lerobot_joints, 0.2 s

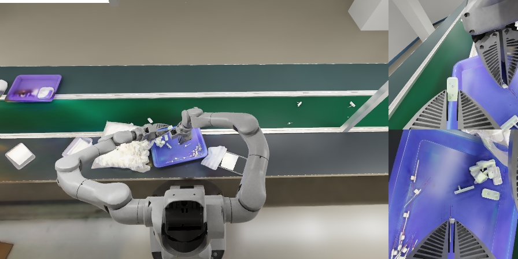R joints 27 -20 -117 -90 35 -32 46, 521 39 51, 7 19 -98, 89 42 15, 7. L joints -7 71 112 -96 -39 -18 -16, 595 118 105, 49 -73 -48, -85 -30 -43, 17. Camera -183 -16 1326, 53 -2 -85, -2 -100 1
{"right_j1.pos": 27.3, "right_j2.pos": -19.5, "right_j3.pos": -116.6, "right_j4.pos": -89.7, "right_j5.pos": 35.3, "right_j6.pos": -32.4, "right_j7.pos": 46.5, "right_grip.pos": 6, "left_j1.pos": -6.9, "left_j2.pos": 70.8, "left_j3.pos": 112.4, "left_j4.pos": -96.0, "left_j5.pos": -39.5, "left_j6.pos": -18.1, "left_j7.pos": -16.0, "left_grip.pos": 14}

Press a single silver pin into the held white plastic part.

{"right_j1.pos": 24.7, "right_j2.pos": -29.6, "right_j3.pos": -115.1, "right_j4.pos": -87.2, "right_j5.pos": 32.6, "right_j6.pos": -17.0, "right_j7.pos": 42.4, "right_grip.pos": 0, "left_j1.pos": -6.9, "left_j2.pos": 70.8, "left_j3.pos": 112.4, "left_j4.pos": -96.0, "left_j5.pos": -39.5, "left_j6.pos": -18.1, "left_j7.pos": -16.0, "left_grip.pos": 0}
